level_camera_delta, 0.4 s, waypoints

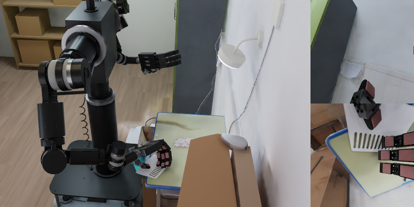R -5 1316 1318, -6 82 57, 100 5 3, 47, tips -26 92 160, -22 135 162, -35 161 143, -32 181 117. L 73 1073 2096, 78 61 -10, -61 79 5, 122, tips -34 -91 164, 69 -223 214, 64 -250 188, 61 -267 155. Camera 1334, 0 56 83, 100 0 0

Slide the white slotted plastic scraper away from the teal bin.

R487500484500500500499t499500500i499500500m500500500 Li500500500m500500500r499500500
